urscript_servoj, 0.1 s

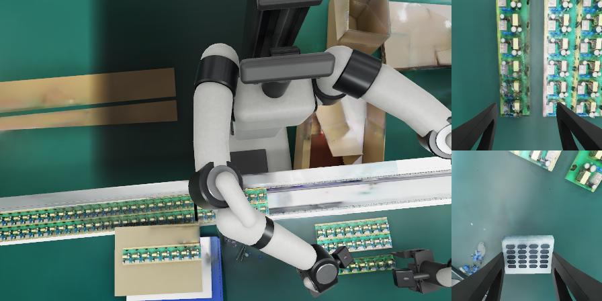R joints -101 7 -90 -75 32 29 -65, 496 73 97, 0 1 -100, 92 40 0, 43. L joints -88 48 -97 -49 37 -18 -74, 523 349 88, 0 -30 -95, -100 0 0, 55. Torso joints 394. Base. Camera 269 -138 919, -16 2 -99, 9 100 0
servoj([-1.7692, 0.1161, -1.5736, -1.3039, 0.5517, 0.4983, -1.1409]) # right
rq_move(132) # right
servoj([-1.5412, 0.8323, -1.6915, -0.8574, 0.6476, -0.3134, -1.2902]) # left
rq_move(99) # left
set_torso([0.394])
set_base([0.000, 0.000, 0.0000])

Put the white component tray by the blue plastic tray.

servoj([-1.7624, 0.2436, -1.5833, -1.3092, 0.5048, 0.3918, -1.1427]) # right
rq_move(255) # right
rq_move(98) # left
set_base([0.000, 0.000, 0.0033])
